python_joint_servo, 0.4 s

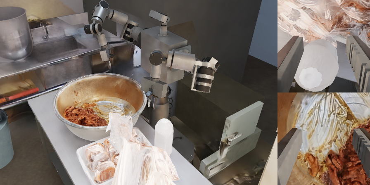R joints 28 79 138 73 -37 68 -105, 329 -195 399, -14 17 -98, 60 80 6, 37. L joints -45 53 25 -89 70 -92 121, 398 410 446, 21 14 -97, 27 -96 -8, 31. Camera 1127 1361 1354, -46 -68 -56, -83 56 0
right.servo_j([0.486, 1.376, 2.414, 1.271, -0.651, 1.190, -1.838])
right.gripper.move(0.037)
left.servo_j([-0.789, 0.922, 0.443, -1.545, 1.217, -1.613, 2.113])
left.gripper.move(0.031)

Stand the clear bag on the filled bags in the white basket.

finish()
